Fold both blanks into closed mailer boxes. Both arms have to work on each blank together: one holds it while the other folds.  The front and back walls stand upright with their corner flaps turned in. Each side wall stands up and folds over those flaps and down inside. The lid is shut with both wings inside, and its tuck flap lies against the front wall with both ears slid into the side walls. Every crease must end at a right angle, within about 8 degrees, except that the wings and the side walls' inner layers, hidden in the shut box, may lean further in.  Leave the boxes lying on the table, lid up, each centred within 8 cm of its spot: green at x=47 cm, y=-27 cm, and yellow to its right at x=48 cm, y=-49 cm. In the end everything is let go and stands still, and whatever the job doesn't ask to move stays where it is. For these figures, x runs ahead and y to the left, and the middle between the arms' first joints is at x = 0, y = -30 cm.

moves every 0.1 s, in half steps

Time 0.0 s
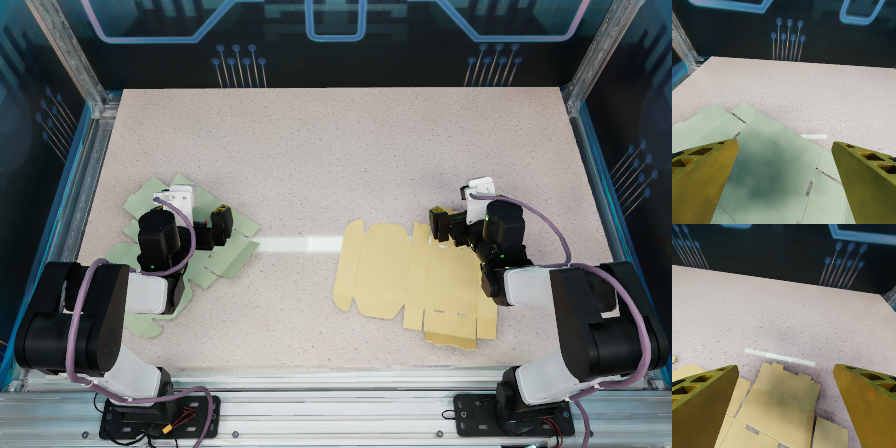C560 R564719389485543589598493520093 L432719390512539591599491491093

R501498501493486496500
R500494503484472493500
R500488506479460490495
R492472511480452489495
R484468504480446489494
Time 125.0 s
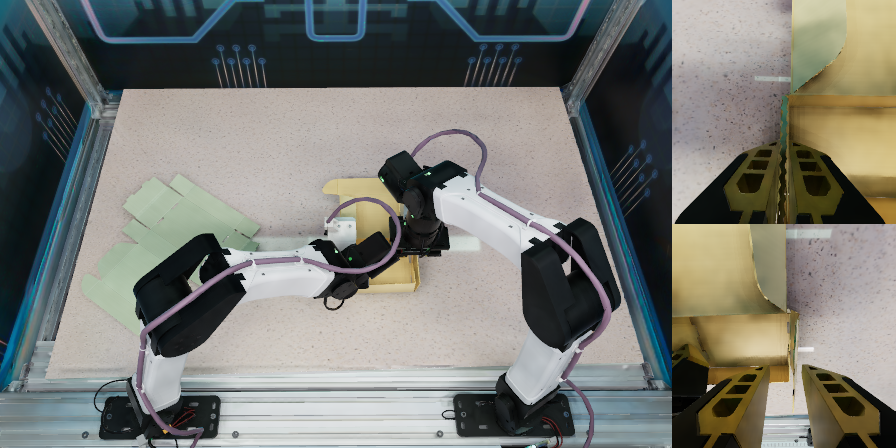C560 R537720362499600508600501500032 L502733365498582557600500503007

R466482492510498535506 L494500506
R465488499509498537500 L494500506
R462492502507500541500 L496500504
R460498506506500540500 L496500504
R458502506506500537500 L496500504
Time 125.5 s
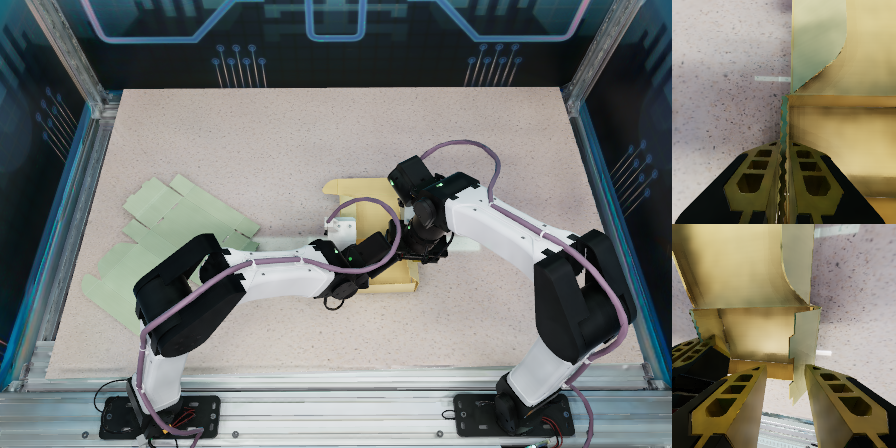C560 R533721360483598509599517500036 L502733365498582557600500503007

R465496507507498527500 L497500503
R470498507507500521500
R476500507507500515500
R480506503506500511500
R484504502504500510500
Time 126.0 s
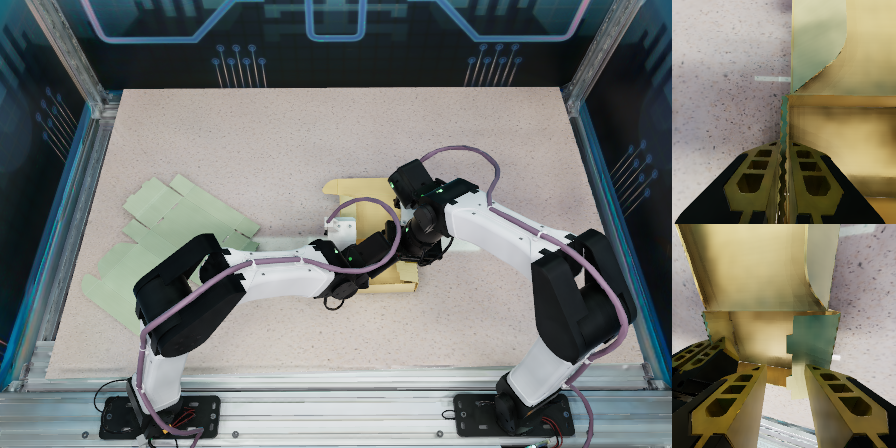C560 R530723361476596511597524501036 L502733365498582557600500503006

R487506502504502507500
R490512502501502504500
R489516500501502501500
R490518499
R492518500
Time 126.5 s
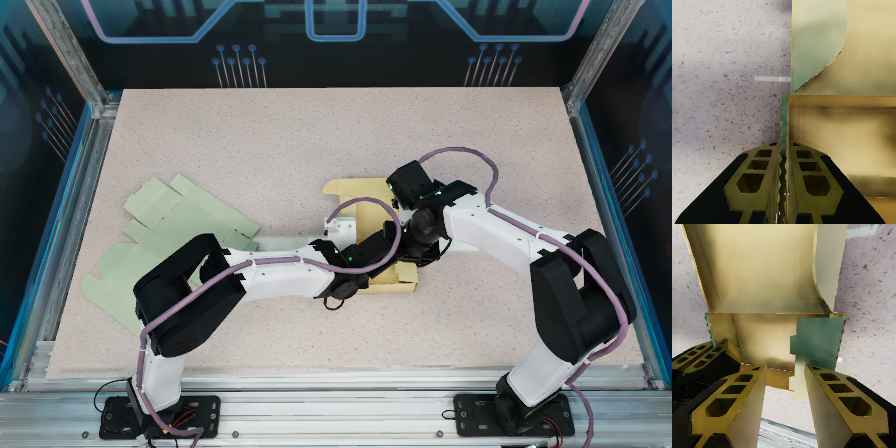C560 R529724361475596512597525502036 L502733365498582557600500503006

R496518499
R496516499
R496514499
R496514499
R496514499
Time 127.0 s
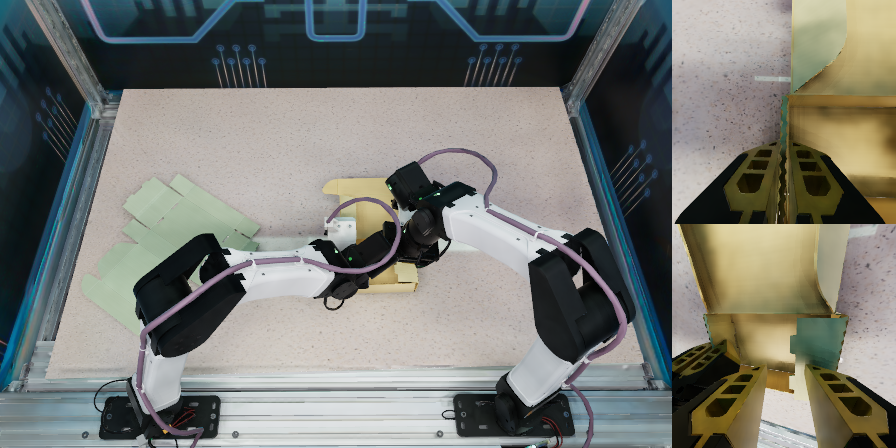C560 R529725361474596512597526501036 L502733365498582557600500503006

R497512497
R497506500
hold
hold
hold
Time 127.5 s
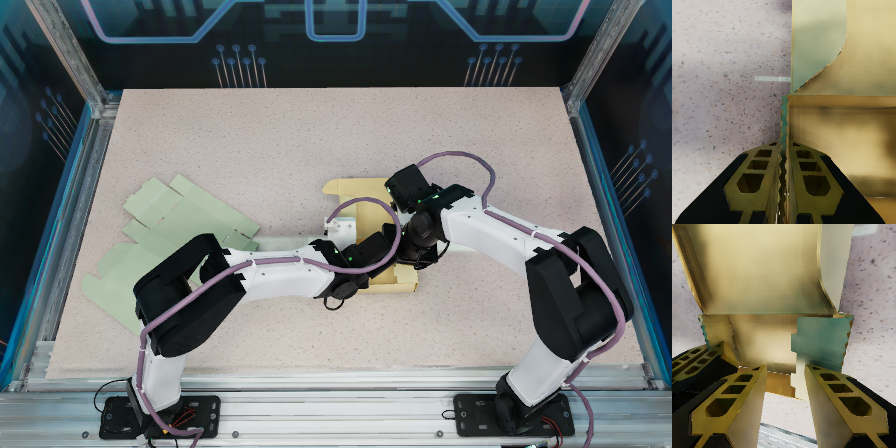C560 R528726361474596512597526501036 L502733365498582557600500503006

hold
hold
R516492498501500487500
R531482497501500476500
R540484497501500470500
R540484497500500472500
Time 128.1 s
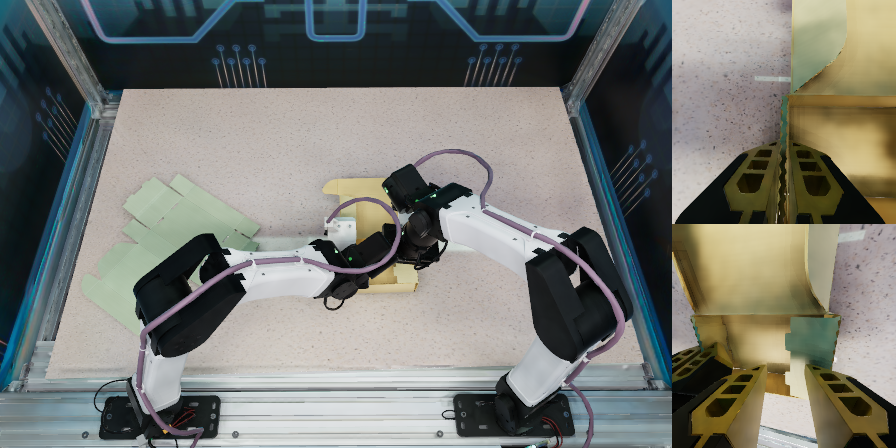C560 R530725361481597514598519501036 L502733365498582557600500503006

R538490498498500473500
R535492495497500475500
R533494498497500477500
R533492498498498479500
R527490498498498482500
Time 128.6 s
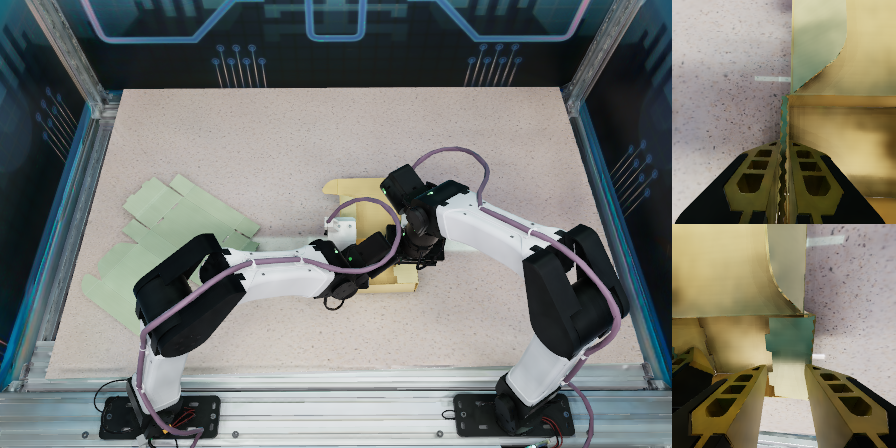C560 R535726361492599514600508500036 L502733365498582557600500503006

R521488498498498484500
R516488498498498490500
R511488497498498490500
R511488497499498493500
R511488497499498493500
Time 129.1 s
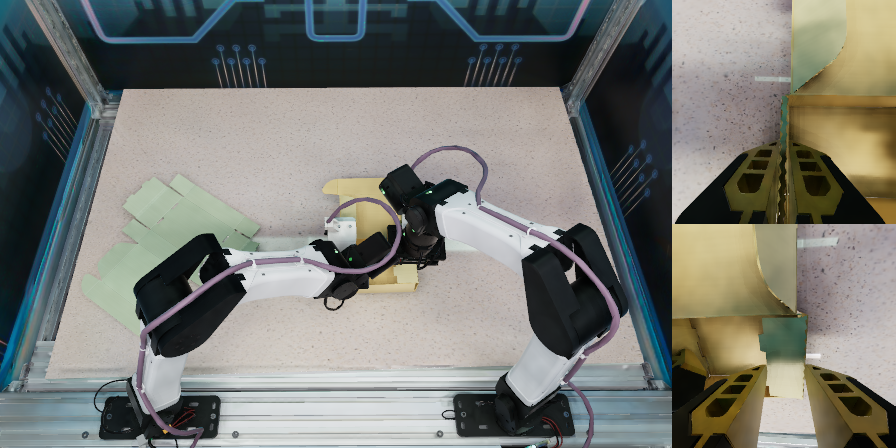C560 R536726361495599514600505500036 L502733365498582557600500503006

R510490498497498494500
R507492499
R506496497
R506500497
R503502497
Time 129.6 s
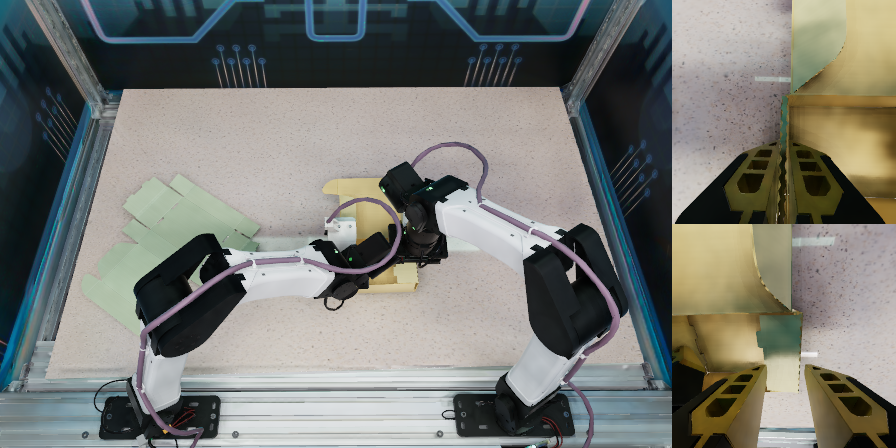C560 R537724361497599513600503501036 L501733365498582557600500503006

hold
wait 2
R501510501501500499500
R503520500501500496500
R503530500
R503536500
